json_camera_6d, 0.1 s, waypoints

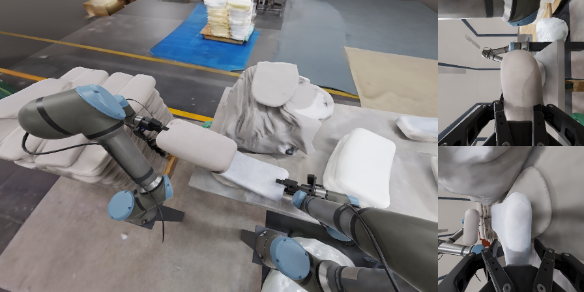R 330 216 760, -77 -13 62, 42 63 65, 83. L -295 -82 782, 91 36 -20, 0 50 87, 51. Camera 848, 0 -50 -86
{"right": {"position": [0.330, 0.216, 0.760], "rotation": [0.475, -0.766, 0.433, 0.421, 0.630, 0.653], "gripper": 0.083}, "left": {"position": [-0.295, -0.082, 0.782], "rotation": [-0.409, 0.791, -0.455, -0.003, 0.498, 0.867], "gripper": 0.051}}

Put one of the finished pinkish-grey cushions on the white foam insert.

{"right": {"position": [0.334, 0.226, 0.771], "rotation": [0.476, -0.762, 0.439, 0.485, 0.644, 0.592], "gripper": 0.088}, "left": {"position": [-0.250, -0.065, 0.782], "rotation": [-0.376, 0.803, -0.463, -0.001, 0.499, 0.866], "gripper": 0.011}}
